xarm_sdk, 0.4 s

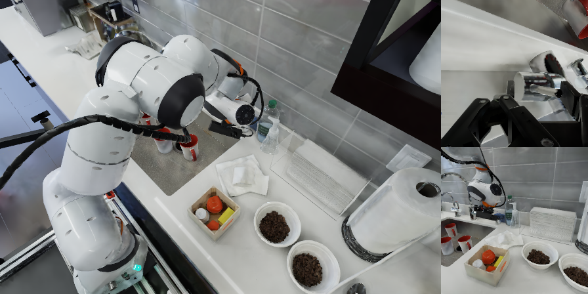R 638 244 252, 33 71 -62, -65 65 40, 56. Camera 76 -370 1047, 41 45 -79, 74 -68 0
arm.set_servo_cartesian([638.1, 243.9, 252.5, 147.3, 42.1, -158.4])
arm.set_gripper_position(539)

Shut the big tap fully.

arm.set_servo_cartesian([610.8, 276.7, 269.7, 147.1, 42.2, -158.6])
arm.set_gripper_position(535)
